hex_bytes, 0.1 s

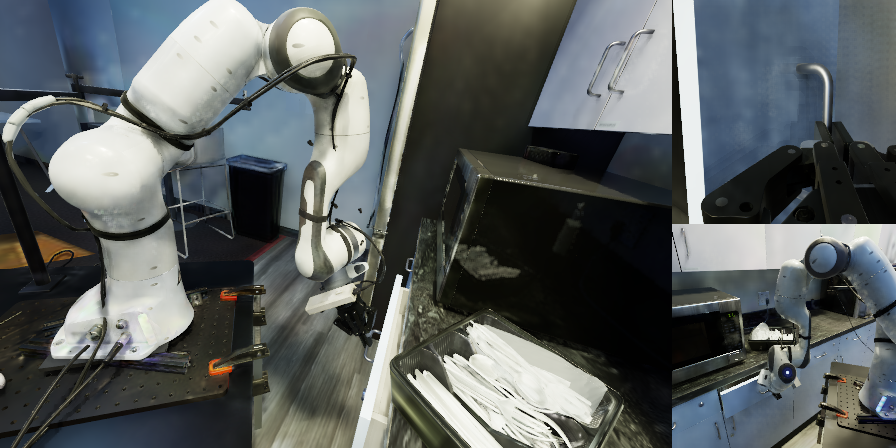R 151 557 532, 53 76 -37, -73 63 25, 8. Camera 431, 5 39 92, 99 -12 0

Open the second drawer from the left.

80C8557C17FF8067F8FFE
